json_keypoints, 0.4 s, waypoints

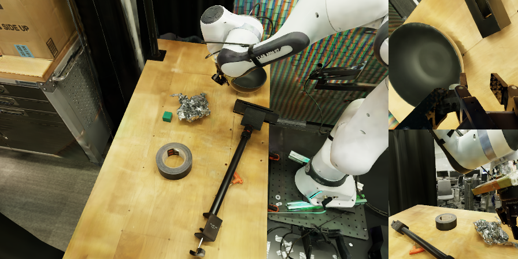R 398 -256 117, -22 -27 -94, 57 74 -35, 32. Camera 352 514 852, 14 -56 -82, -97 -24 0
{"arm": {"points": [424.5, -223.2, 229.5, 382.8, -275.0, 126.3, 412.3, -236.5, 108.1]}}

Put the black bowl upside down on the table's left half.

{"arm": {"points": [413.6, -260.3, 182.1, 372.8, -312.8, 78.9, 403.1, -274.4, 60.6]}}
